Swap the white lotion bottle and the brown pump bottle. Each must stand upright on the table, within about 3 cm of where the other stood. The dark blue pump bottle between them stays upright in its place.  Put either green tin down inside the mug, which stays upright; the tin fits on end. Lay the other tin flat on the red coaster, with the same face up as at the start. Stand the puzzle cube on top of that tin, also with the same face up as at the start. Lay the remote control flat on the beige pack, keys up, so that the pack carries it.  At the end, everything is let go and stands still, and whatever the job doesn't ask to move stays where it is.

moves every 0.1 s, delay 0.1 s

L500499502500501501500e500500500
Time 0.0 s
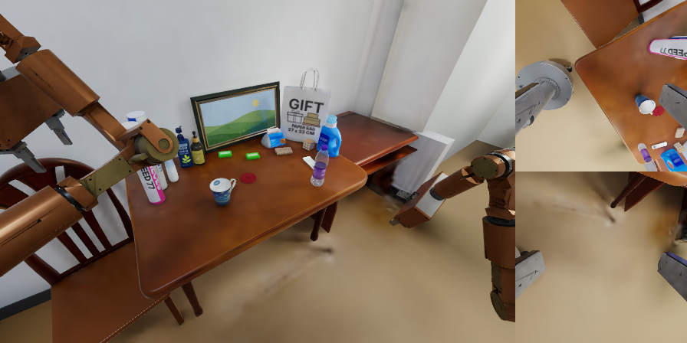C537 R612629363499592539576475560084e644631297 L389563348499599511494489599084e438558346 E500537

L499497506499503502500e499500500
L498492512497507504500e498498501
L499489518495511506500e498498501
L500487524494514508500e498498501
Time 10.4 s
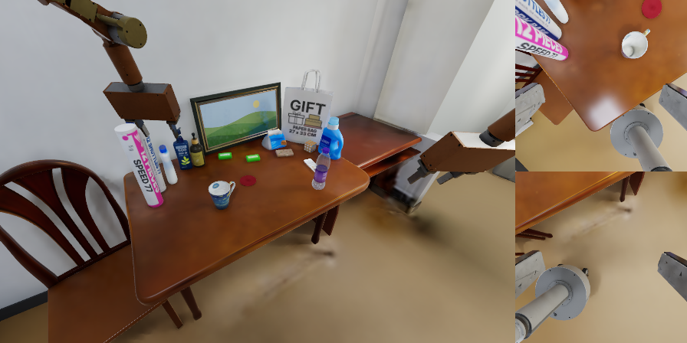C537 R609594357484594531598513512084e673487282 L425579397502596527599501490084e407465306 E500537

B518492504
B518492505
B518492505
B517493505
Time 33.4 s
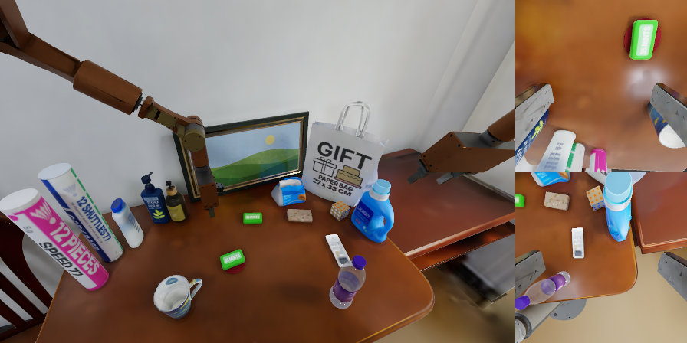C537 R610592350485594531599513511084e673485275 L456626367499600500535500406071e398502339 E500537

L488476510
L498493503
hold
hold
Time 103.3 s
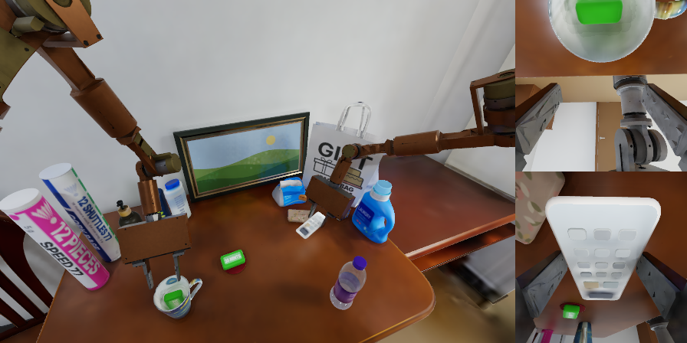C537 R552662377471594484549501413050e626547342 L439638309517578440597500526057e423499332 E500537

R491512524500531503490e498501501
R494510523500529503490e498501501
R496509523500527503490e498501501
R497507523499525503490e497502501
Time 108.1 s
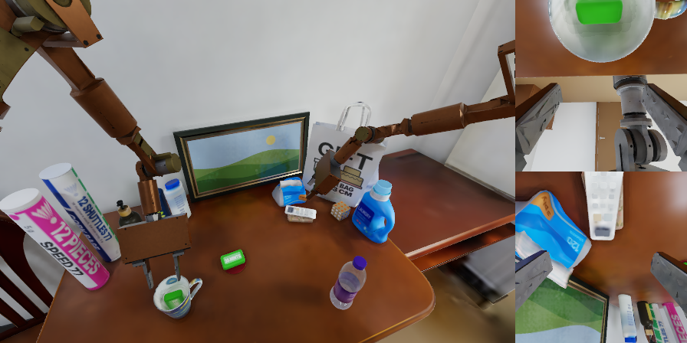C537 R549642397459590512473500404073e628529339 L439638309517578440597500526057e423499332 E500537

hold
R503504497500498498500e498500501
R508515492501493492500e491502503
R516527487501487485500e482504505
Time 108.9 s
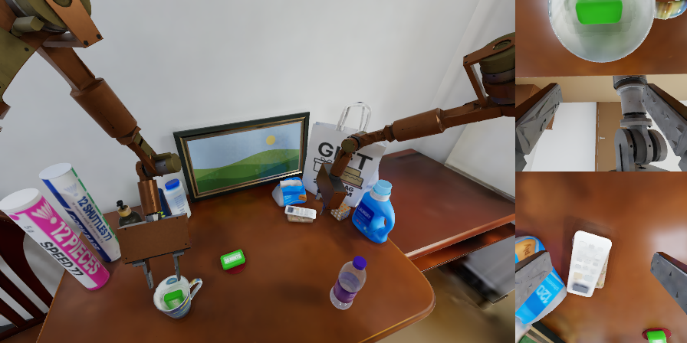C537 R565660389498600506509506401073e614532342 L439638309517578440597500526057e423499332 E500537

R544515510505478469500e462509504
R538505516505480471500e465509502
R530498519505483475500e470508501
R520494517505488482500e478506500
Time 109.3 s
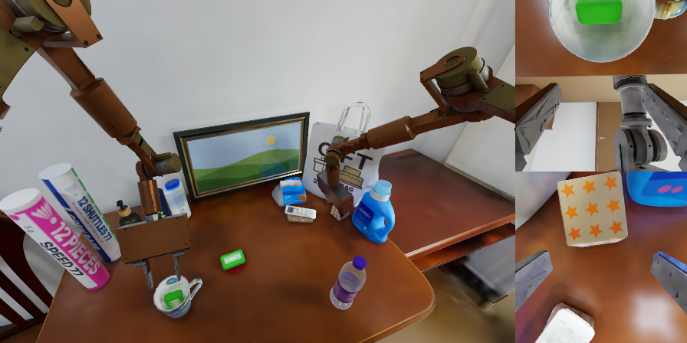C537 R582663395537591518539502408073e600535344 L439638309517578440597500526057e423499332 E500537

R511495511504493489500e486503500
R504498504501497496500e494501500
hold
hold
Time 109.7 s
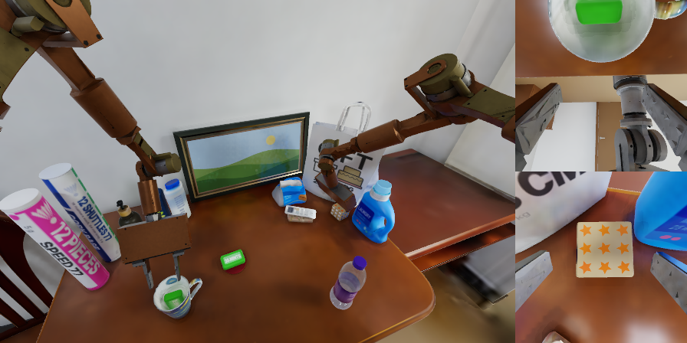C537 R585662398544587523546500411073e596536344 L439638309517578440597500526057e423499332 E500537

hold
hold
R500504499500500500508
R501508498500499500508
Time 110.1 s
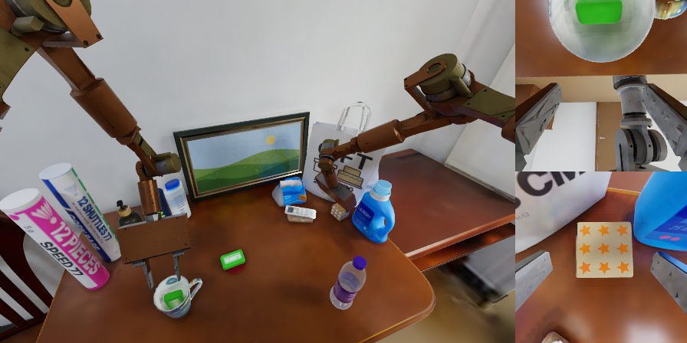C537 R585662398544587523546500411075e596537344 L439638309517578440597500526057e423499332 E500537

R502509497
R501508498
R500507499
R500507500
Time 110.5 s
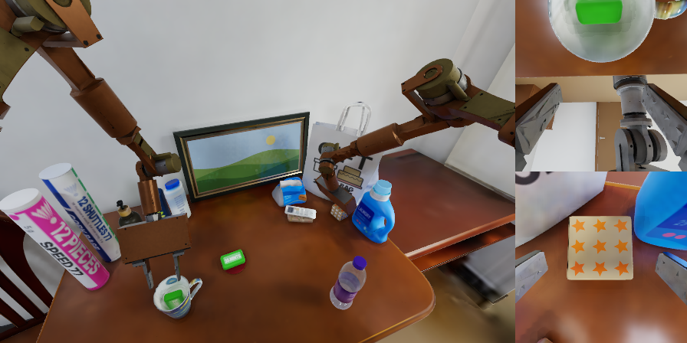C537 R586666397544587523546500411080e595538344 L439638309517578440597500526057e423499332 E500537

R500506500
R500506500
R500505500
R500504500
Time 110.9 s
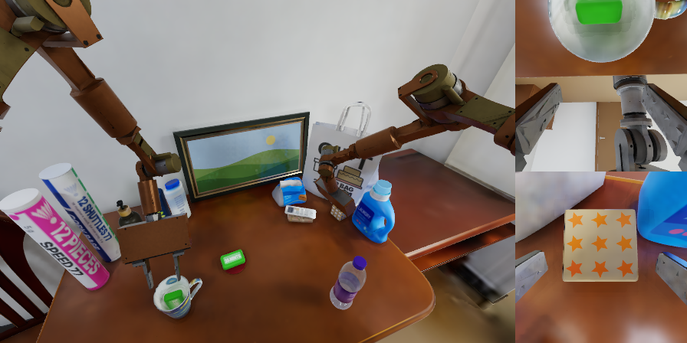C537 R586668397544587523546500411080e595541345 L439638309517578440597500526057e423499332 E500537

R500504500
R500504500
R500503500
R500503500
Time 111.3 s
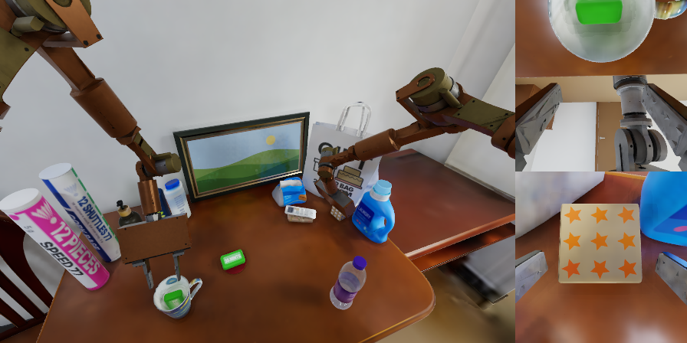C537 R586670397544587523546500411080e595542345 L439638309517578440597500526057e423499332 E500537

R500503500
R500503500
R500502500
R500502500
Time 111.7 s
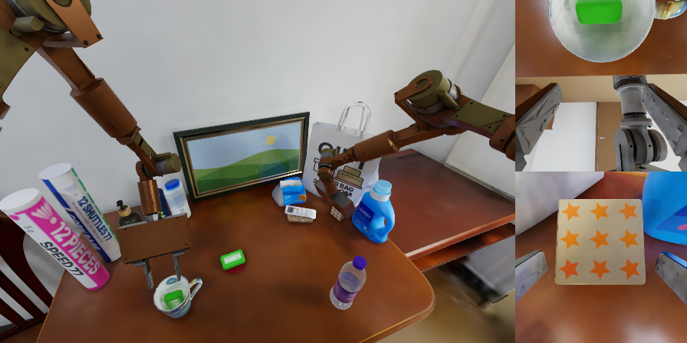C537 R586671397544587523546500411080e594543345 L439638309517578440597500526057e423499332 E500537

R500503500
R500503500
R500503500
R500502500
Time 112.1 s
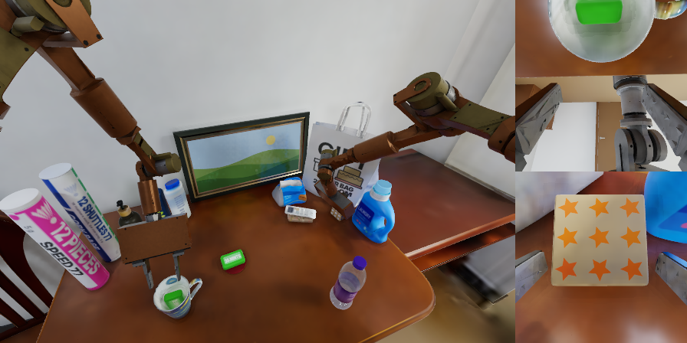C537 R586672397544587523546500411080e594544345 L439638309517578440597500526057e423499332 E500537

R500502500
R500502500
hold
hold
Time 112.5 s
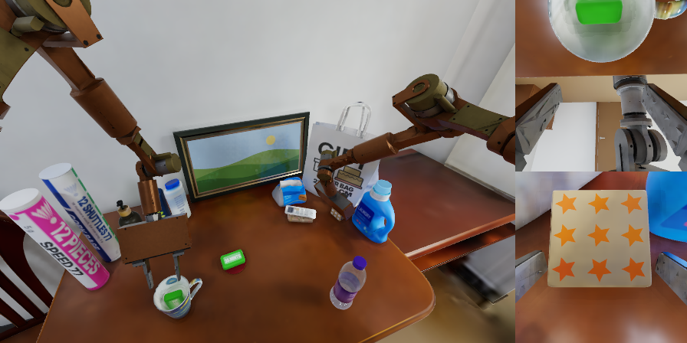C537 R586673397544587523546500411080e594544345 L439638309517578440597500526057e423499332 E500537

hold
hold
R500501500500500500462
R500500500500500500462
R500500500500500500480
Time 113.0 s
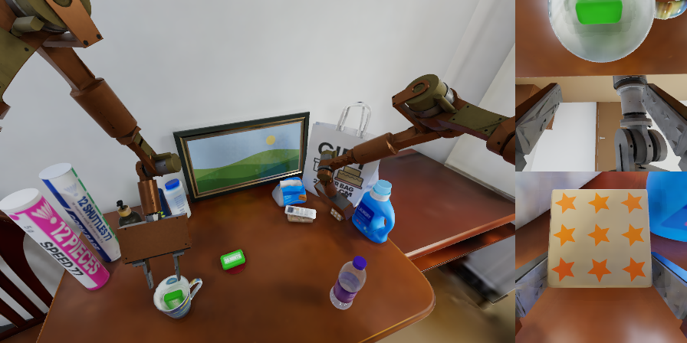C537 R586673397544587523546500411053e594544345 L439638309517578440597500526057e423499332 E500537

R500500500500500500490
R500500500500500500490
R500500500500500500490
R500477500
R500455500
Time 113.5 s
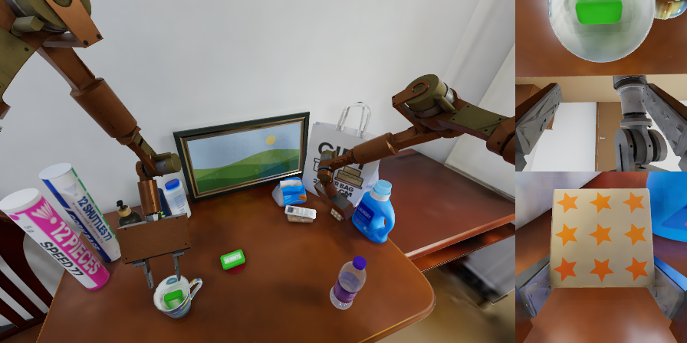C537 R586672396544587523546500411053e594543345 L439638309517578440597500526057e423499332 E500537

R490454496
R482463493
R479467490
R480466491
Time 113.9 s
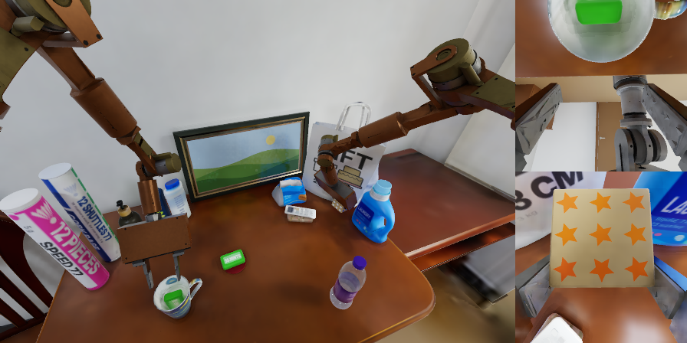C537 R582655394544587523546500411053e595530343 L439638309517578440597500526057e423499332 E500537

R488480495
R496494499
hold
hold
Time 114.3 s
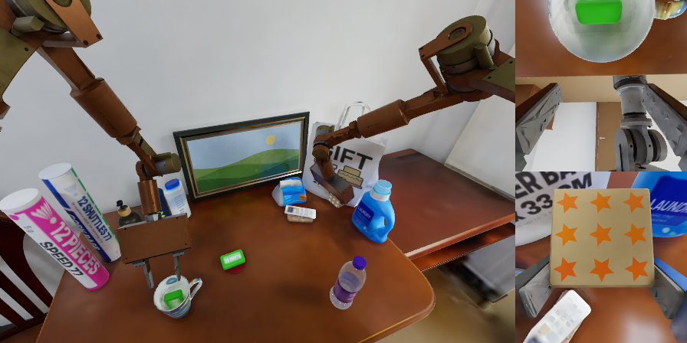C537 R577648393544587523546501411053e592524341 L439638309517578440597500526057e423499332 E500537

hold
R490503501500495500490e494501500
R461509500500480500490e481504499
R423516493499461500490e466507497
R389521479498445500490e453510493
R369523461498437500490e447513489
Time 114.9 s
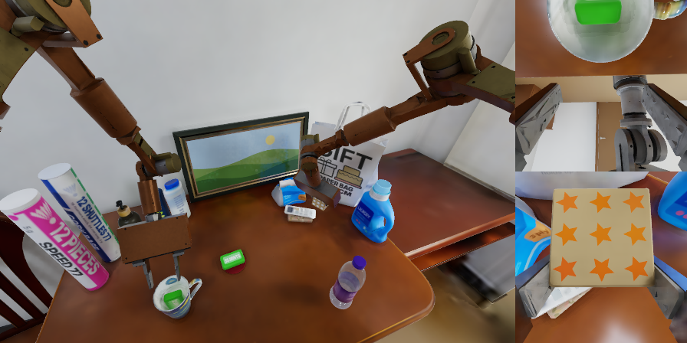C537 R555653391531587538578499438053e583526340 L439638309517578440597500526057e423499332 E500537

R357523436499432500490e442515485
R363519415500433501490e445514482
R383515405500439501490e452512481
R415510415501453502490e463510483
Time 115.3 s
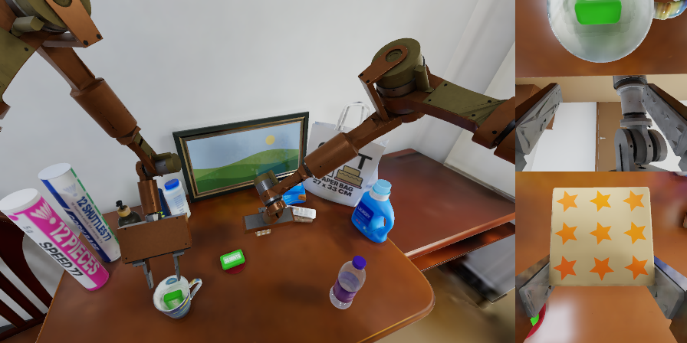C537 R497662364486587547595499531053e561532335 L439638309517578440597500526057e423499332 E500537

R452505444501473502490e478506489
R482501477500489500490e491502496
R497500496
hold
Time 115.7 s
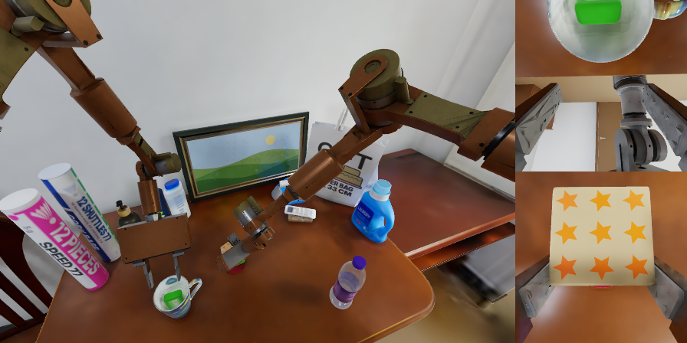C537 R478664344469587538578500563053e552535331 L439638309517578440597500526057e423499332 E500537

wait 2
R500501501
R500503500
R499503500e511515508
R500503500e515518511
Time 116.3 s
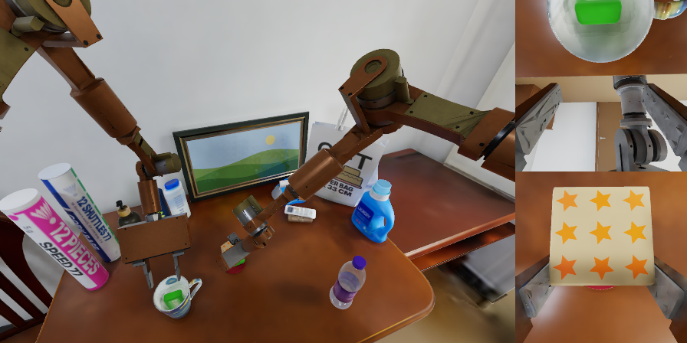C537 R478664345469587539578500563053e552535331 L439638309517578440597500526057e423499332 E500537

R500503499
R500503500
Re509512506
R500502500e512515507
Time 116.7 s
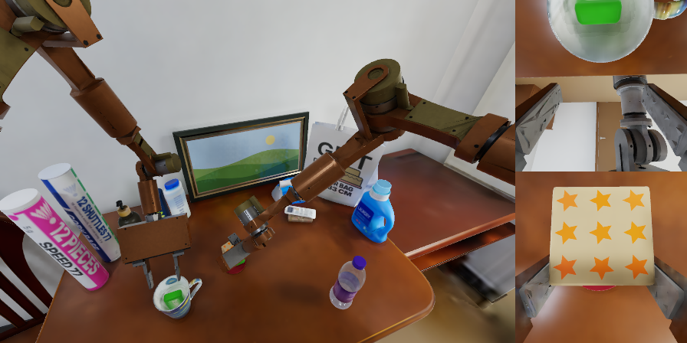C537 R478665345469587539578500563053e556540334 L439638309517578440597500526057e423499332 E500537

R501503500
R500503500
R500502500e508512504
R500503500e510515505
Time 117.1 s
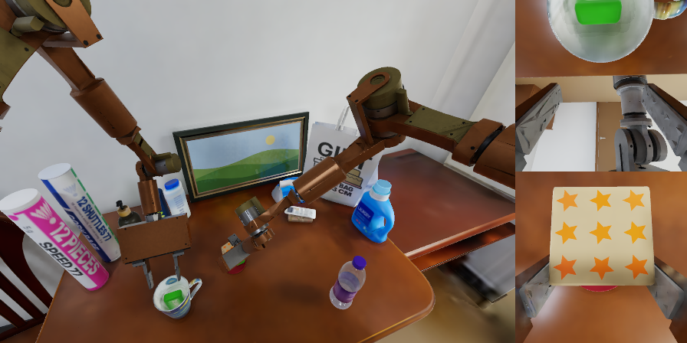C537 R478666345469587539578500563053e559544336 L439638309517578440597500526057e423499332 E500537

R501504500
R501503500
hold
Re506509503
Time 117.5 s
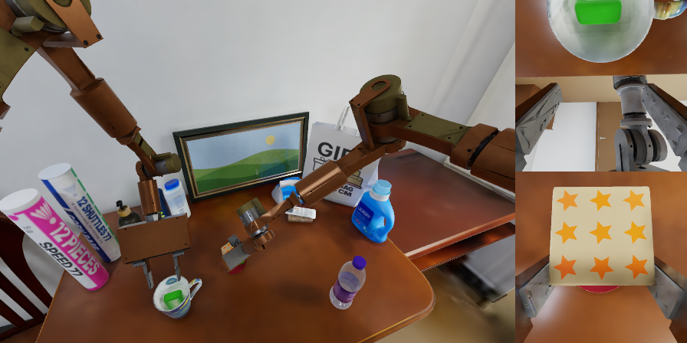C537 R478667345469587539578500563053e561548337 L439638309517578440597500526057e423499332 E500537

Re506508503
hold
hold
hold
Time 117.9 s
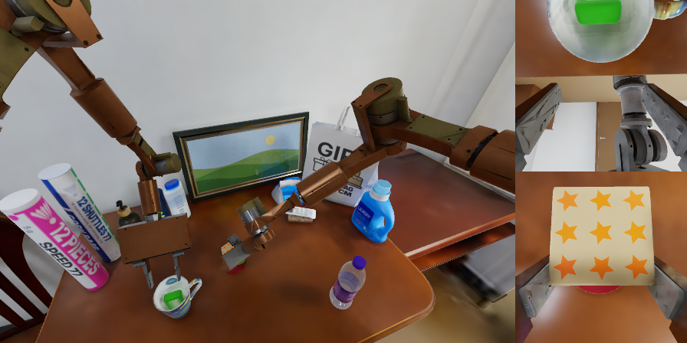C537 R478667345469587539578500563053e562549337 L439638309517578440597500526057e423499332 E500537

R499499500500500500523
R500500500500500500523
R500500500500500500509
hold
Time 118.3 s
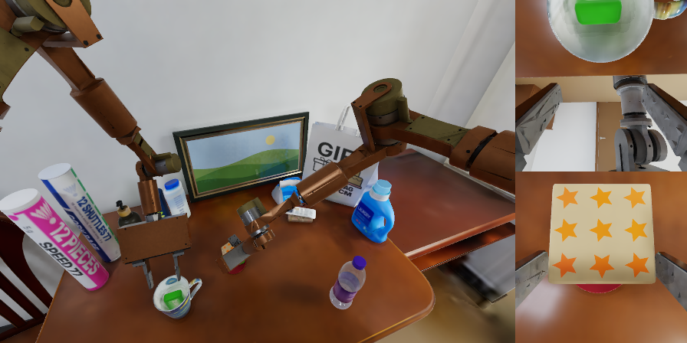C537 R478667345469587539578500563075e563548337 L439638309517578440597500526057e423499332 E500537

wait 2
R500482500
R500463500
R499454502
R500455501
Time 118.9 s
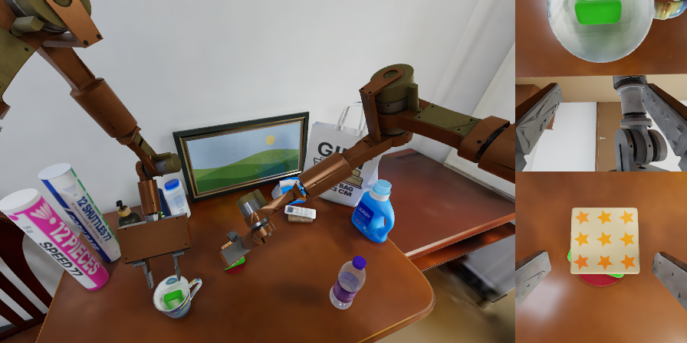C537 R479655344469587538578500563075e564542338 L439638309517578440597500526057e423499332 E500537

R500474501e509486502
R500492501e505500502
hold
hold
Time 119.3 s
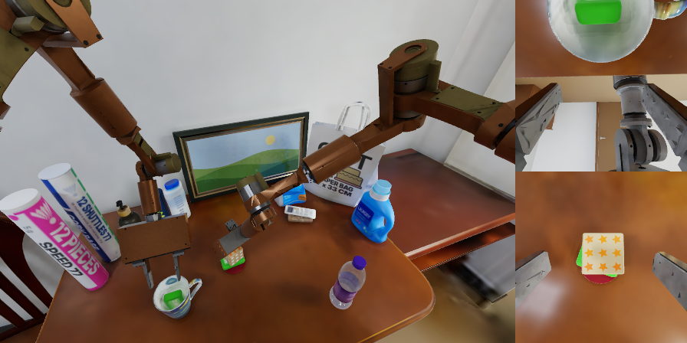C537 R478648345469587539578500563075e566536338 L439638309517578440597500526057e423499332 E500537

hold
hold
hold
hold
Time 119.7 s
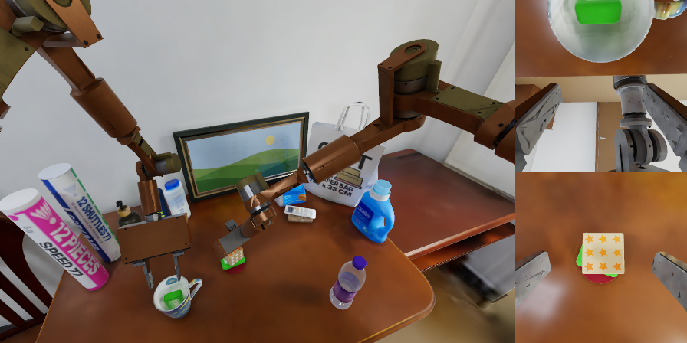C537 R478648345469587539578500563075e566536338 L439638309517578440597500526057e423499332 E500537

hold
hold
hold
hold
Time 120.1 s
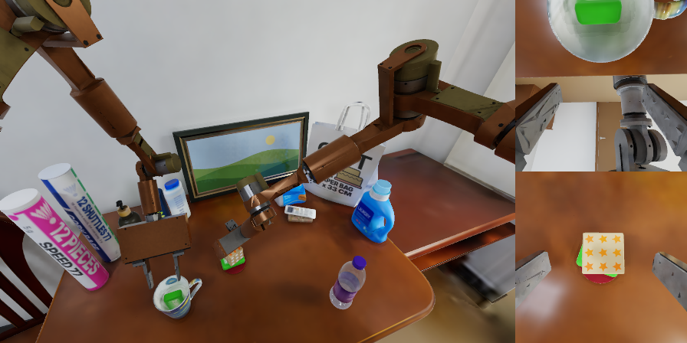C537 R478648345469587539578500563075e566536338 L439638309517578440597500526057e423499332 E500537

hold
hold
hold
hold
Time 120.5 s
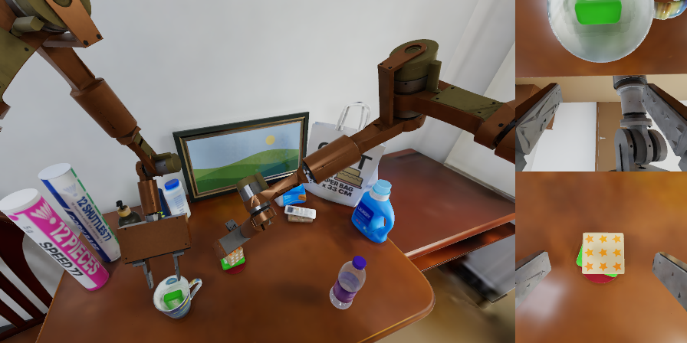C537 R478648345469587539578500563075e566536338 L439638309517578440597500526057e423499332 E500537

done
